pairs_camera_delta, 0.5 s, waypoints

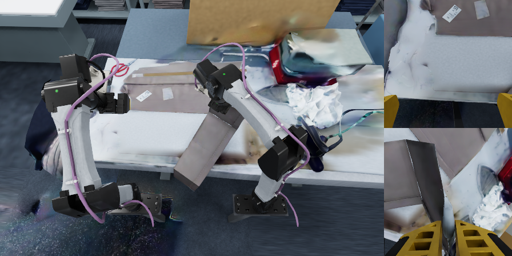R 133 -96 780, 31 6 95, 56 -82 -14, 8. L -275 -78 692, 1 -2 100, 100 1 -1, 93. Camera 880, -2 -47 -88

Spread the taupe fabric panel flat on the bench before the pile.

R: position x=+73 y=-93 z=-64 rotation rx=+15.3 ry=+14.3 rz=-7.1 grip=-8
